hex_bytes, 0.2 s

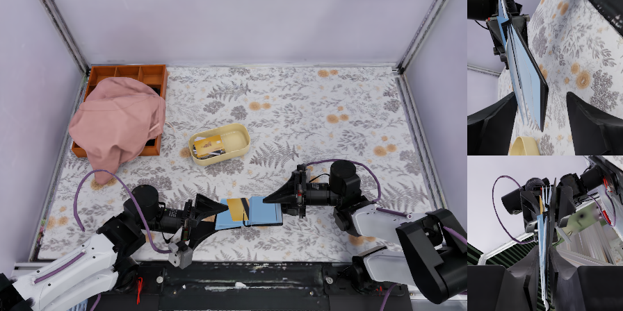R 71 799 330, -99 14 10, 7 85 -53, 10. L -43 807 289, 98 15 -11, -18 83 -53, 52. Camera 964, -1 87 50, 100 2 0

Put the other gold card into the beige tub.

8158037F180680D808FFF7F880086E8047F57F661D
